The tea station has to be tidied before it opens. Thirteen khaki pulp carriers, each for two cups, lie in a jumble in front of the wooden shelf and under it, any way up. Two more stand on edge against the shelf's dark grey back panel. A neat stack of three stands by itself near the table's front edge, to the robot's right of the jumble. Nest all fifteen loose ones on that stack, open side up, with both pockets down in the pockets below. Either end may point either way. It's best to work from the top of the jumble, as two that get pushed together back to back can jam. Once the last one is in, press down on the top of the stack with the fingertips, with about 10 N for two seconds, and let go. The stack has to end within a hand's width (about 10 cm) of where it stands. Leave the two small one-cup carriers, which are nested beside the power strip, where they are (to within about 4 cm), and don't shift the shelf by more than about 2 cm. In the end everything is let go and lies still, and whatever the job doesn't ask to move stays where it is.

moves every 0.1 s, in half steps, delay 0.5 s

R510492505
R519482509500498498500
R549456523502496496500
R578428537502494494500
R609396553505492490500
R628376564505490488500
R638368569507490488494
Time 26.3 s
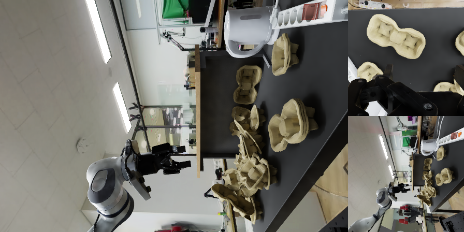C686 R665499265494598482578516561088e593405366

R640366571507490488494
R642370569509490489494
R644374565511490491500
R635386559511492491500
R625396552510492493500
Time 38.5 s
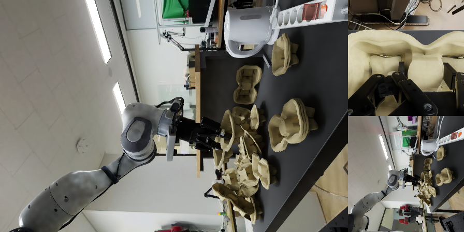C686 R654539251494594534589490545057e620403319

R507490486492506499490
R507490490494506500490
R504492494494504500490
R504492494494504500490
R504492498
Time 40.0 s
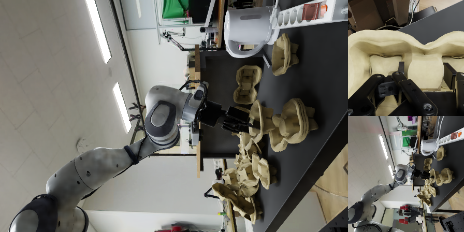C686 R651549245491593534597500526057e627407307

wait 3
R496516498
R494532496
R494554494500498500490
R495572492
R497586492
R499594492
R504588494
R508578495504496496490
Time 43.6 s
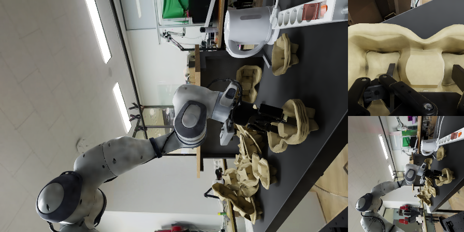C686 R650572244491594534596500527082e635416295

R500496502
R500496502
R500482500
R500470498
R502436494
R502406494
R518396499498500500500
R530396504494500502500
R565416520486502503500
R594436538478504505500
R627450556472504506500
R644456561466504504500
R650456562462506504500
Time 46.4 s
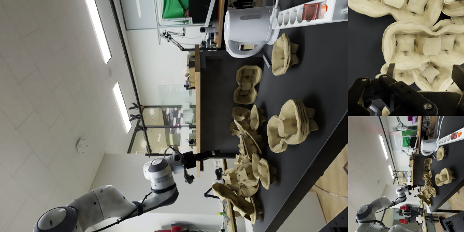C686 R738530268505596473599499516082e641406325

R503504484492502503500
R503504486492502503500
R503506488494502504500
R504506494
R504504498
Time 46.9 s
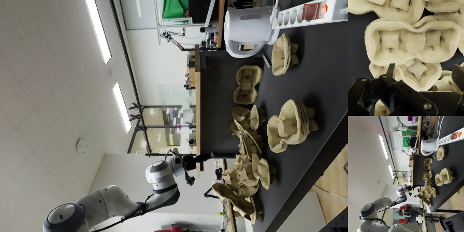C686 R743530268505595470599499516082e645408325

hold
hold
hold
hold
hold
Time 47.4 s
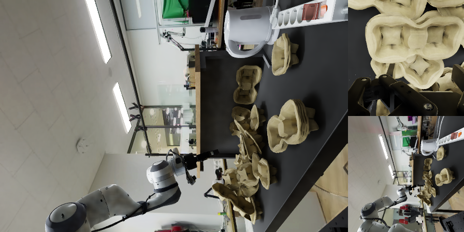C686 R744530266503594467599502514082e646408324

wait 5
R498532498
R496564496502500502500
R497612492
R501648490504498502500
R505650486
R507638482
R513602479
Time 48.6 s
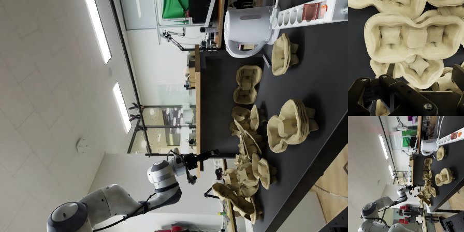C686 R743533266502594466599503514082e650411323

R520572475
R521548477
R521534483
R517524489
R514518493
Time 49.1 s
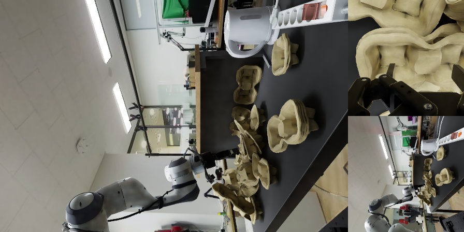C686 R741556264499595468599506515082e658417319

R514512497
R512508499
R512508499
R512508499
R512508499
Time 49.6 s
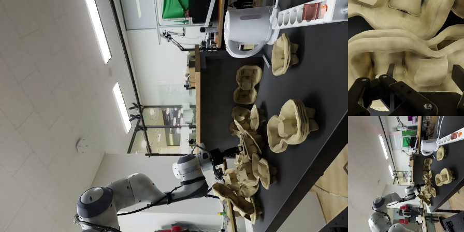C686 R742562261499595468599506515082e663422316

R510508499
R508508499500500496460
R506508498500500498460
R504506498500500500460
R502502498500500500460
R502500500500500500460
R500498500500500500460
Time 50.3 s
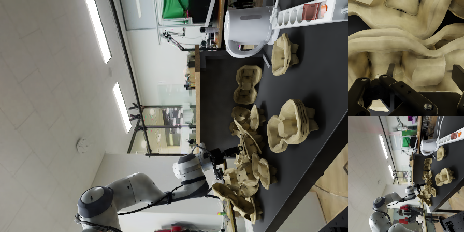C686 R743562261501595468599504515082e663422316

R500498500500500500460
hold
hold
hold
hold
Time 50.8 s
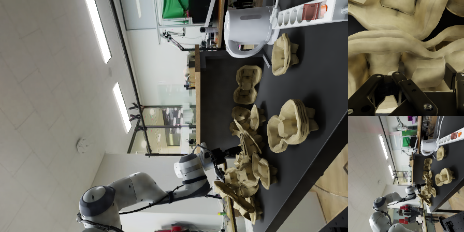C686 R744563261501595468599504515057e664423316

R500488502
R500478502
R502446504
R501418508
R491394509504500502490
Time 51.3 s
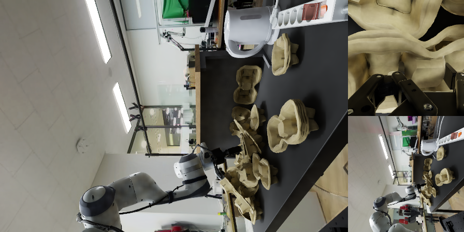C686 R744563260501595468599504515057e663423316

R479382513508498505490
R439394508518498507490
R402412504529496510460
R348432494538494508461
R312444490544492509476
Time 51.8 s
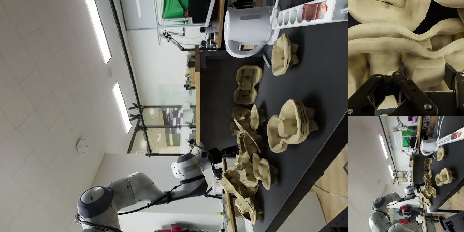C686 R747554259503594466599502515052e659419316

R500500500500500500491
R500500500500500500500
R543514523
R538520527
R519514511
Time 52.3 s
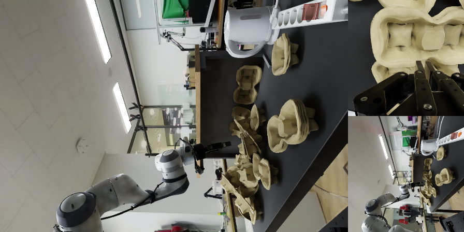C686 R733540255500598479599504516001e650413317

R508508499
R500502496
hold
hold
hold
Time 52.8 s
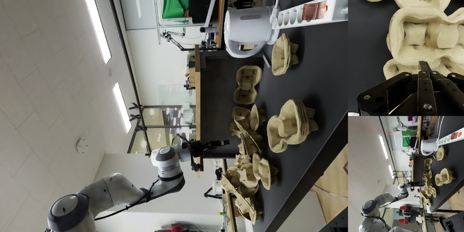C686 R733540256500598479599504516000e647411317

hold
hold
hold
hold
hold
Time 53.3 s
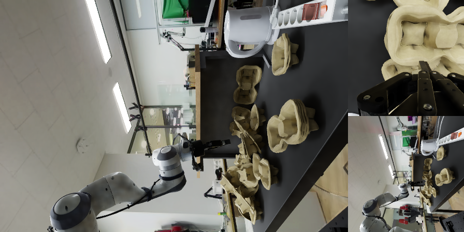C686 R733541255500598479599504516000e648411316

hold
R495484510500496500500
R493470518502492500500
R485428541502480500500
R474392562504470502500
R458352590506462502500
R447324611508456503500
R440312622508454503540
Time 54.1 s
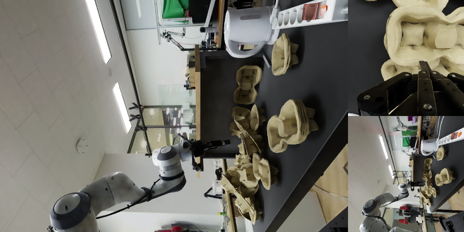C686 R734540255500598479598503517000e645410318

R436312626508452501540
R438320628510450501540
R442326629510450501540
R450344621510452499540
R458356616510454499540
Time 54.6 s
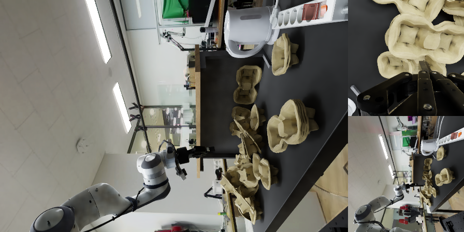C686 R733516267504598480592504539000e632404328

R470394592510464499533
R479424573510472499521
R491460550512482499509
R498484534512488501500
R502498526512492501500
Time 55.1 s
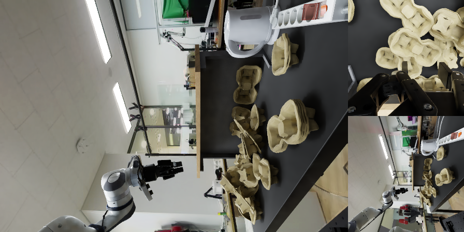C686 R725482286509598482577505564061e611399344

R504500524512492501500
R504500524512494501500
R504500524512494501500
R505498520510494501500
R505496512508496499500
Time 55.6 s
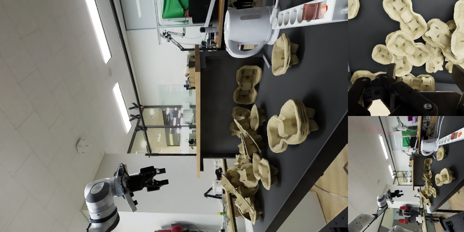C686 R722472291511598482571505571081e602400349

R504496506
hold
hold
hold
hold
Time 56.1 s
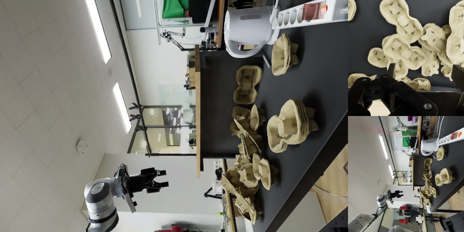C686 R722472295511598486569502573081e602400348

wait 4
R500506496500506500500
R498514494502512500500
R495536484506526500500
R490558475508542501500
R484596463510556501500
R483626455512566501500
R481660453512572501500
